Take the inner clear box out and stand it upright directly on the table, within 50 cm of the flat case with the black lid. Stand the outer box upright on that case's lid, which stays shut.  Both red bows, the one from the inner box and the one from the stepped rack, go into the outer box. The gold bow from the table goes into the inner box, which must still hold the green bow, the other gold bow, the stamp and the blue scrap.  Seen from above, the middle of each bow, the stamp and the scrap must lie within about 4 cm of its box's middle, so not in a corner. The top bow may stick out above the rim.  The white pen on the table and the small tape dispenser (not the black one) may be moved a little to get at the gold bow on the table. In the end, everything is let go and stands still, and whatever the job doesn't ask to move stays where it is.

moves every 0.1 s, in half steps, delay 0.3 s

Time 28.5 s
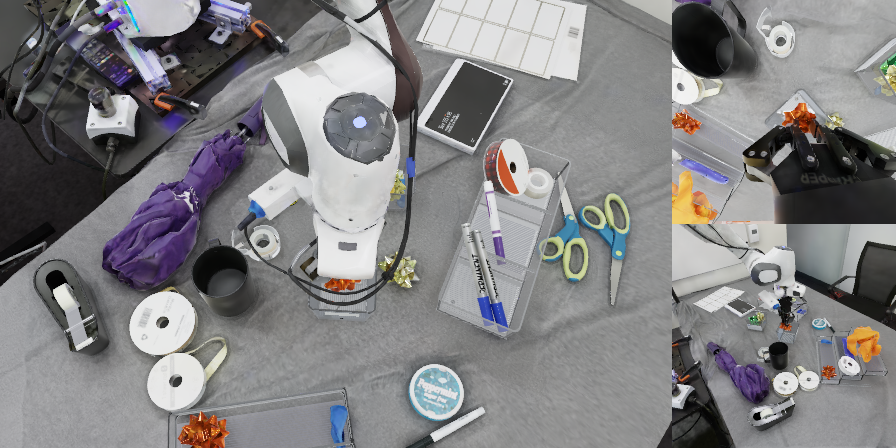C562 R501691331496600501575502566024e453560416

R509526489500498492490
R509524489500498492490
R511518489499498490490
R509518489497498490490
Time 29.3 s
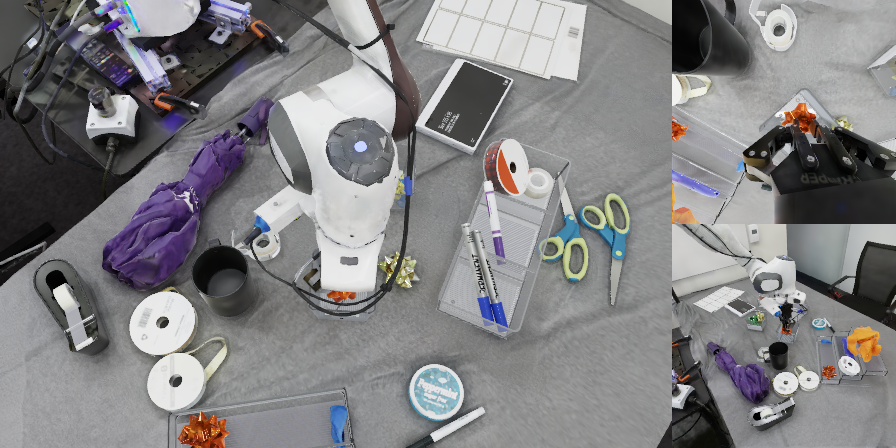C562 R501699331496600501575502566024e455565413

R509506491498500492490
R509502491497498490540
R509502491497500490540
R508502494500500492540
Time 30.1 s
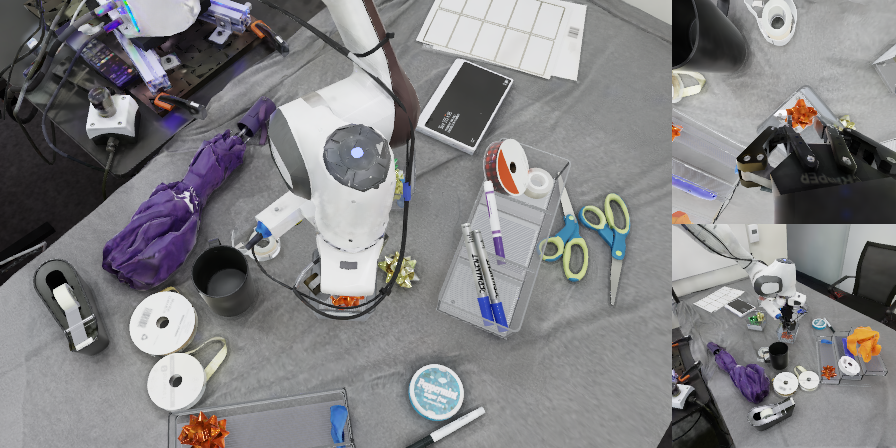C562 R502701330498600500575501566049e455566412

hold
R498500504
R498500504
R498498504
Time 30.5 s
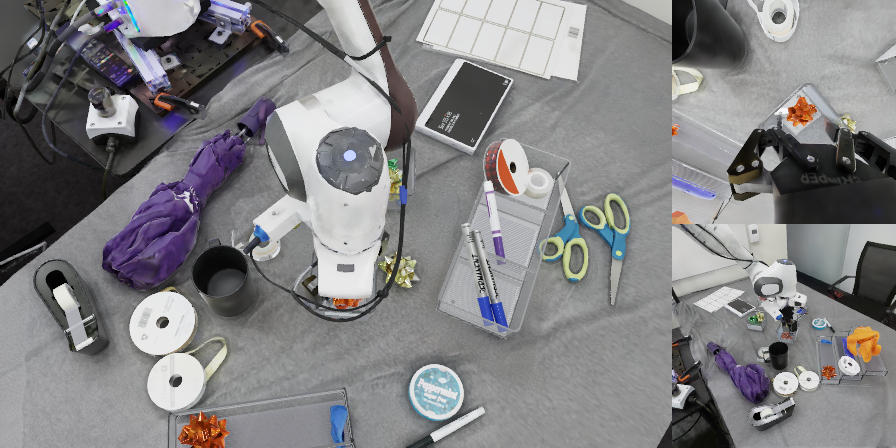C562 R502701329500600500575500566073e454566412

hold
hold
hold
hold
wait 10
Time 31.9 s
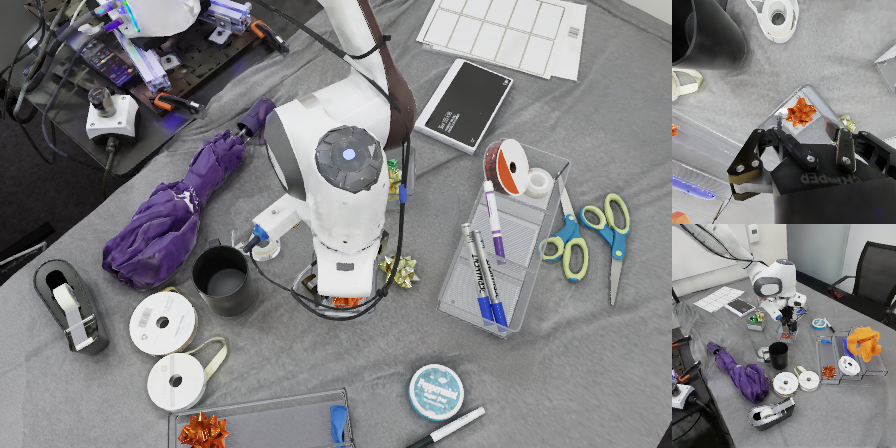C562 R502701329500600500575499566073e454566412

hold
R500484498
R500466498
R498422498
R496384500
R484370495
R473368488
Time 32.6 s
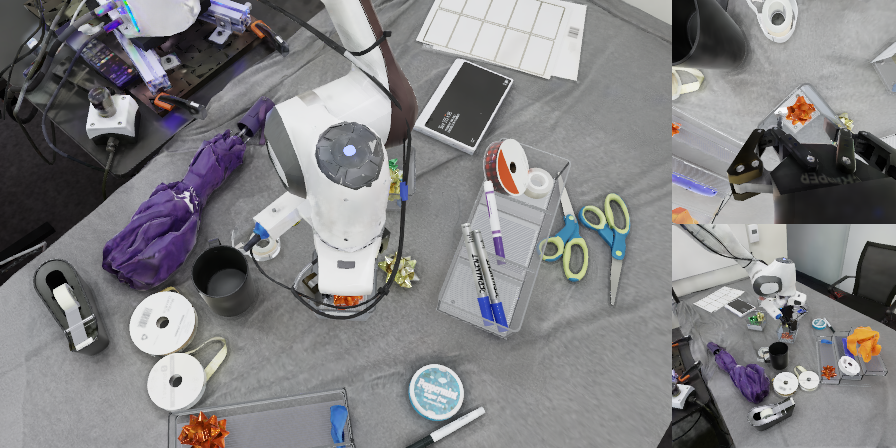C562 R503699329501600500575500567073e453564413

R452400471500510502500
R437432454498520502500
R443466459498520502500
R441490452498524502500
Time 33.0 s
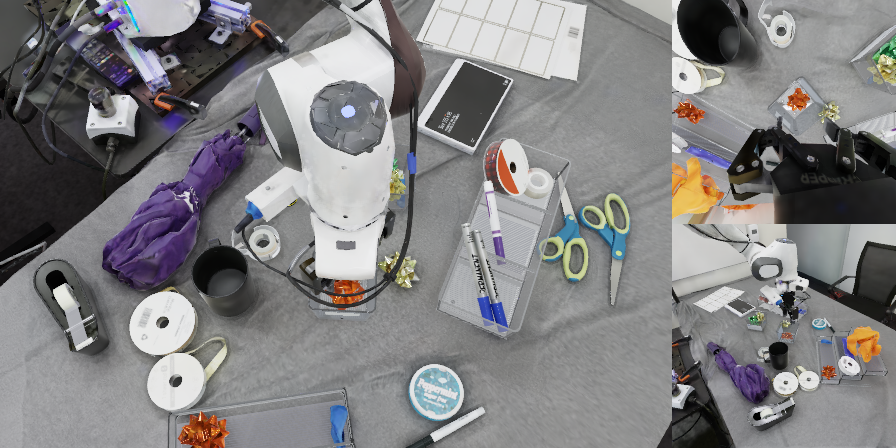C562 R503681327502600499575499566073e450557417

R440502444498526500500
R438504432498528498500
R452506439498522498500
R453506429496522496500
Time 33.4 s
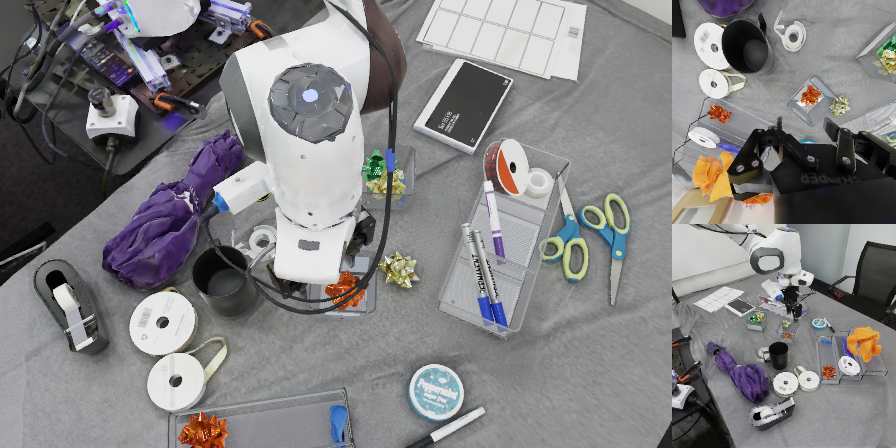C562 R494674320501600496582501558073e447554418

R457510421496524496500
R452512411494526496500
R461516420496520498500
R459516416494522498500
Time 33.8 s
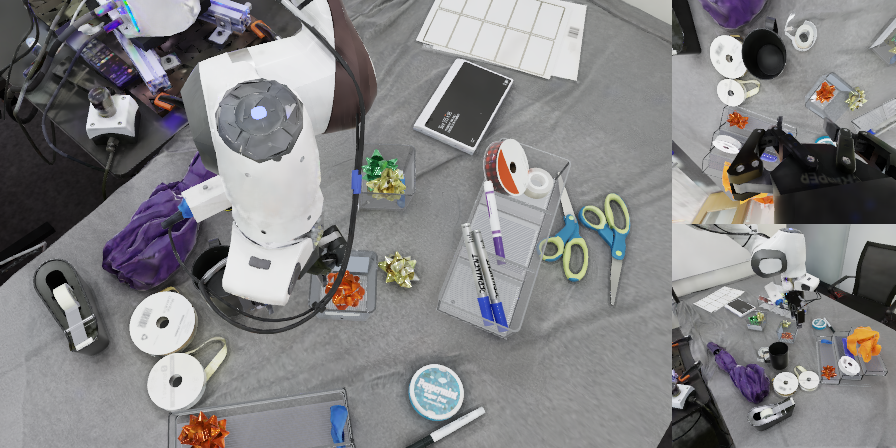C562 R485672313502600495588501547073e444554416

R457516415494524498500
R450516407494526496500
R461516418496520498500
R457520417494522498500
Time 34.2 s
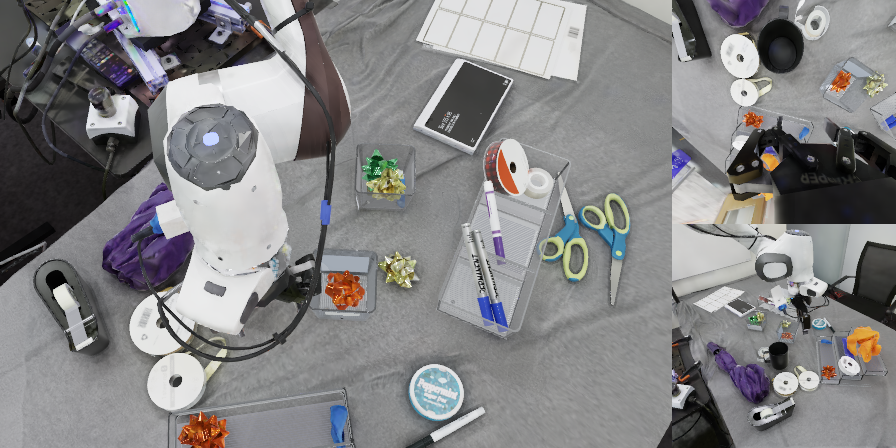C562 R477672305502600492593501537073e443557413

R455524415494526498500
R457524417494526496500
R455532415496518498500
R457536419498510498500
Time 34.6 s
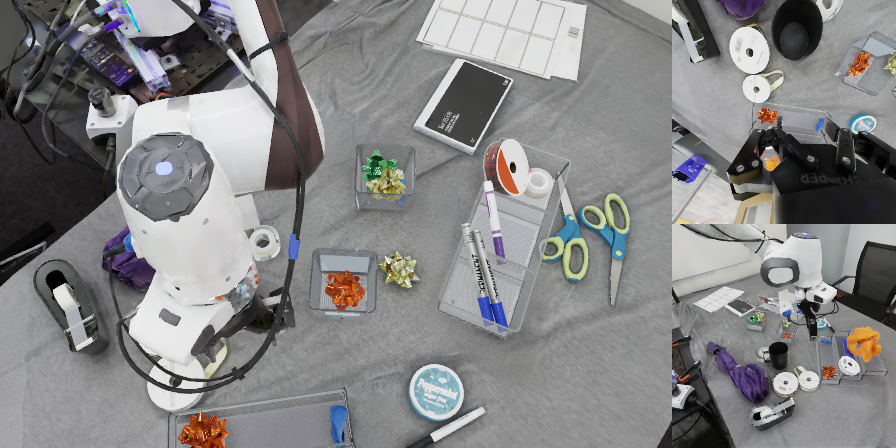C562 R469672295502599489597501526073e441560409

R461538424
R470538436
R477534445
R485530457
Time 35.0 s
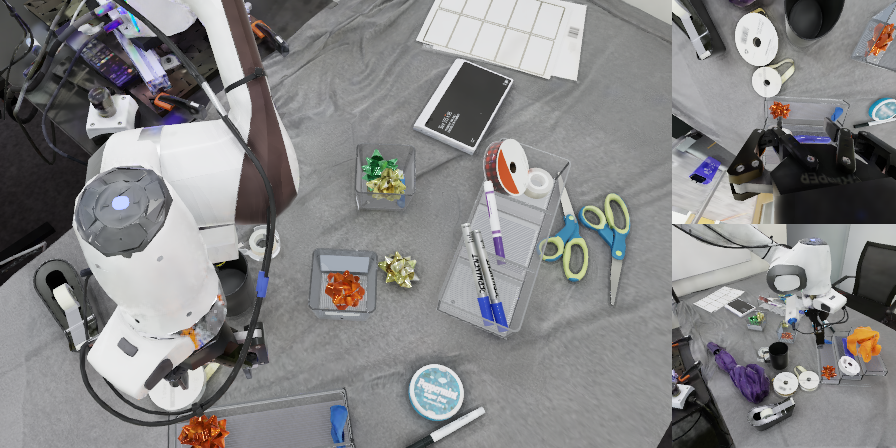C562 R462674286502599486599500516073e440565405

R490526463
R492526468
R492526472
R492526472
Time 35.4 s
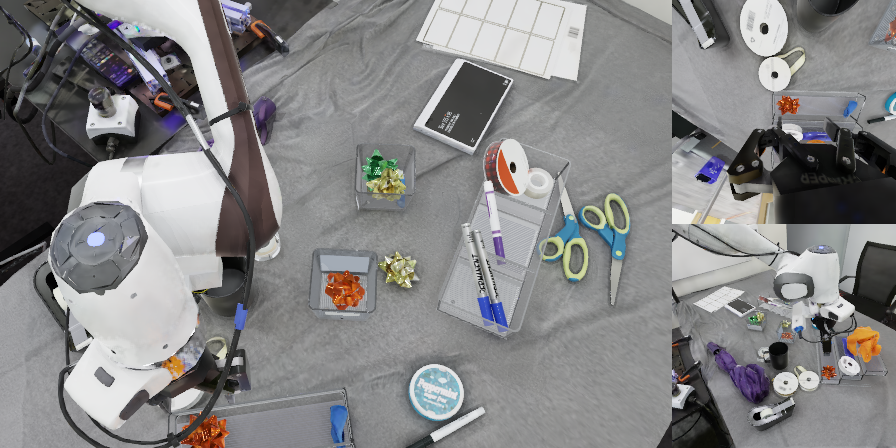C562 R457677280501599485599501514073e439571401

R492526474
R493524476
R495522480
R499520484
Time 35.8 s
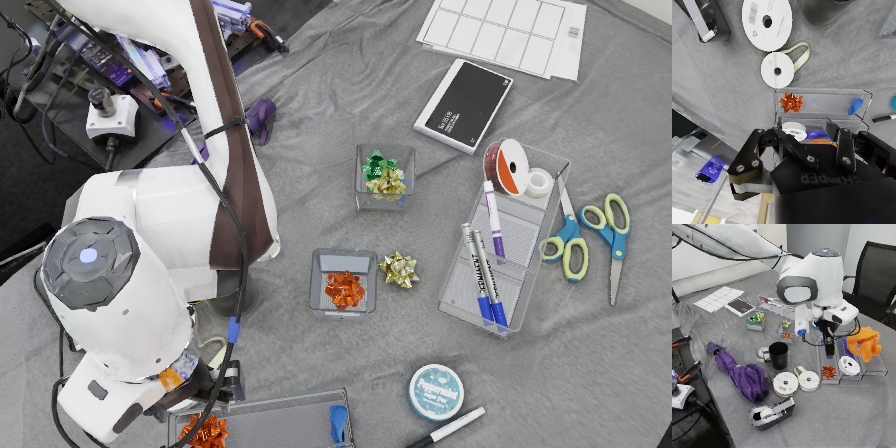C562 R456678278501599485599501514073e438573399

R501518488
R503516490
R501516490
R501516490
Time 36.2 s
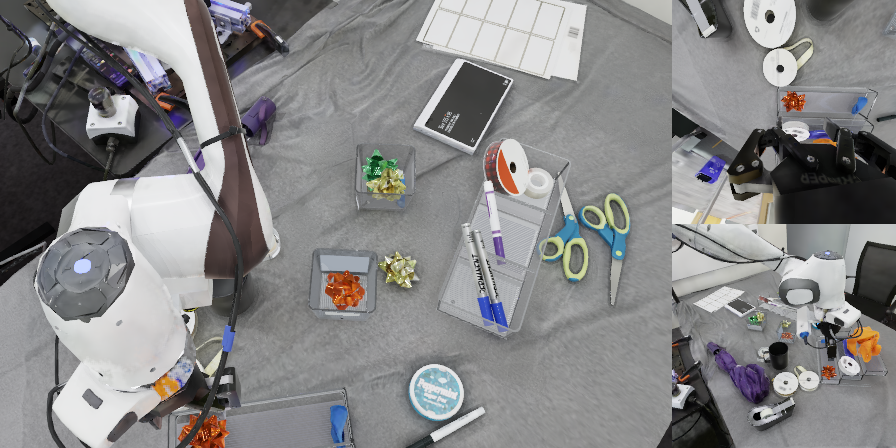C562 R455679276501599485599501514073e438575398

R499514488
R501508488
R503500490
R506496496
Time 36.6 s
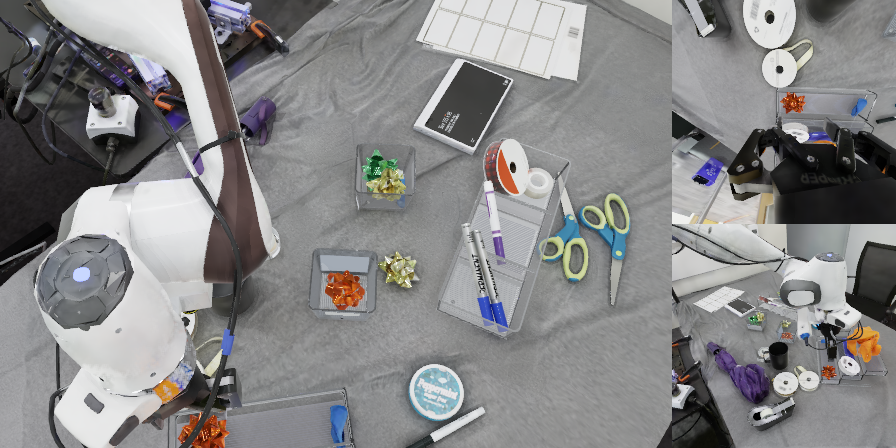C562 R455681276502599487599500515073e437577397

R504494500
R502494502
R500496504
R498498504
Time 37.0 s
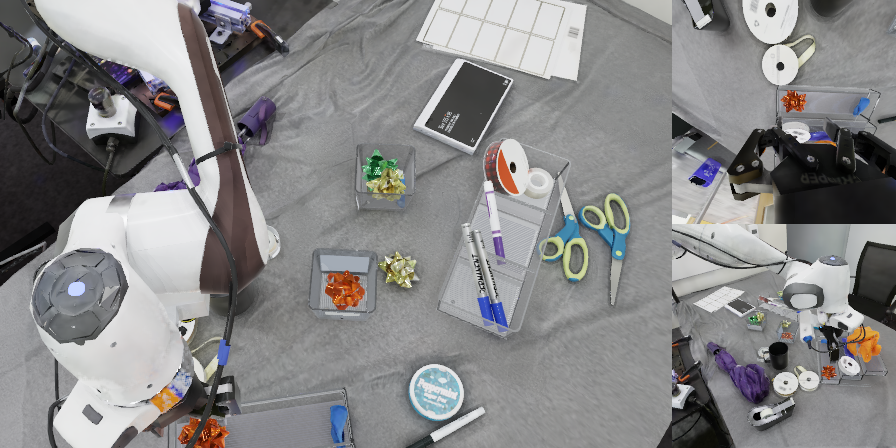C562 R455682275503599487599500516073e436579396

R498498504
R498498504
R498498504
R498498504
R498500504
R498498504
R498498504
R498500504
R498500504
R498498504
R498498504
R498498504
R500496502
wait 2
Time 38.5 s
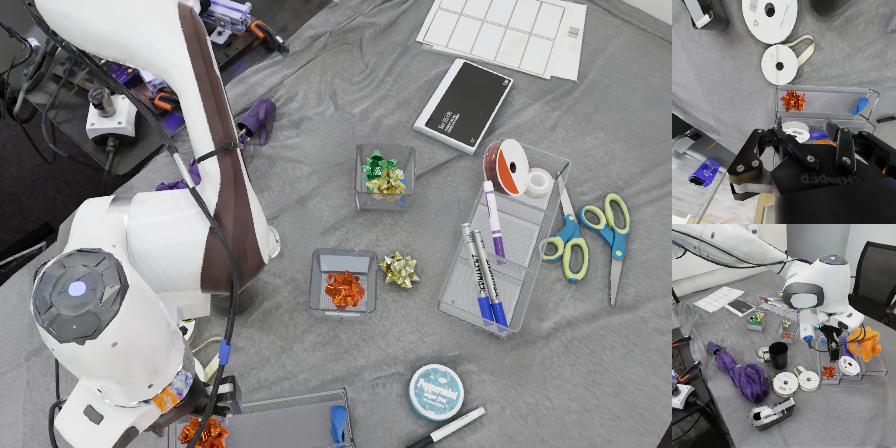C562 R455682275503599487599499517073e436579396

hold
hold
hold
hold
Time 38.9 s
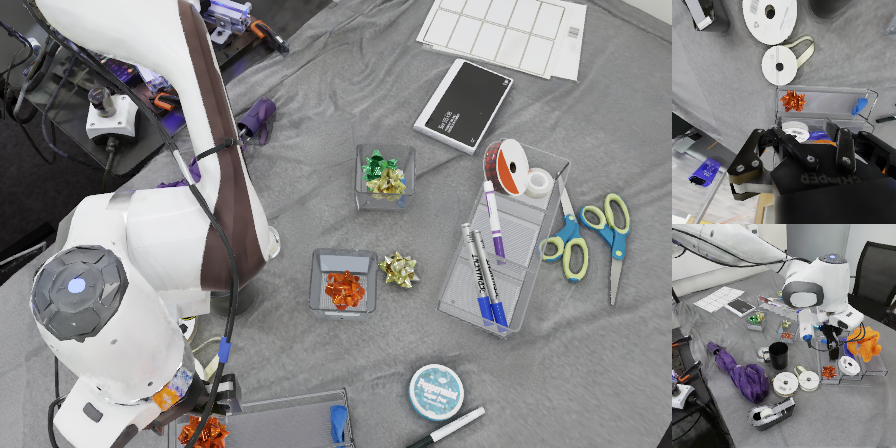C562 R455681275503599487599500517073e436579396

R498518498
R496532498
R492560497
R491584491
R493584486
R497594482
R499596480
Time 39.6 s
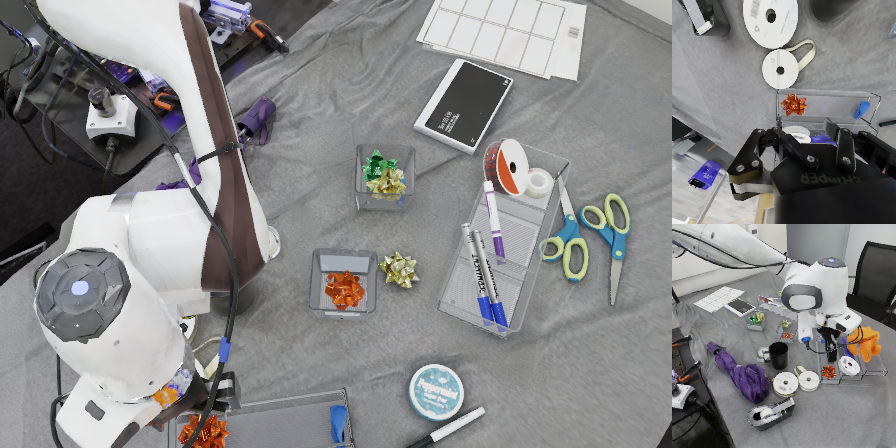C562 R454684277502599488599500516073e437579396

R503588478
R504578476494498496500
R506564474494498496500
R508552471496498496500
